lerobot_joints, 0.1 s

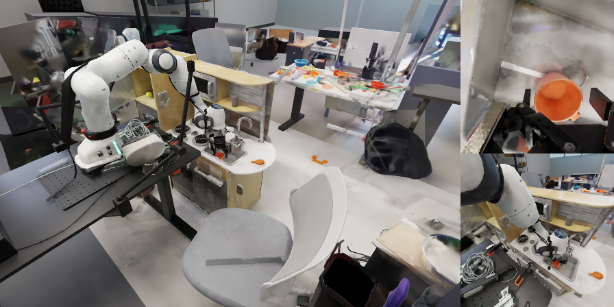R joints -1 70 -16 -96 38 162 116, 559 -210 -34, 2 -5 -100, 36 -93 6, 76. Camera -317 -1081 903, 60 54 -60, 67 -74 1
{"j1.pos": -1.0, "j2.pos": 70.4, "j3.pos": -15.9, "j4.pos": -95.6, "j5.pos": 38.4, "j6.pos": 161.5, "j7.pos": 115.9, "grip.pos": 86}

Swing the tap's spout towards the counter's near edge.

{"j1.pos": 0.0, "j2.pos": 60.4, "j3.pos": -17.7, "j4.pos": -103.6, "j5.pos": 39.5, "j6.pos": 156.4, "j7.pos": 120.8, "grip.pos": 86}
